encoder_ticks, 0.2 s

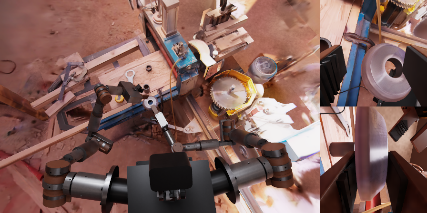R joints -66 93 11 -87 -68 69 -3, 403 44 114, 92 40 3, -3 -1 100, 23. L joints -115 -95 110 -112 -37 96 3, 477 94 175, 14 -72 -68, -84 -45 31, 51. Camera -2 21 1291, 33 -1 -94, -8 -100 -1
1295,3110,2173,1058,1278,2831,2018,23,745,967,3300,769,1629,3138,2080,51

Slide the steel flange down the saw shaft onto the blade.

1263,3117,2179,1042,1246,2905,1998,0,729,1027,3245,768,1558,3156,2101,51
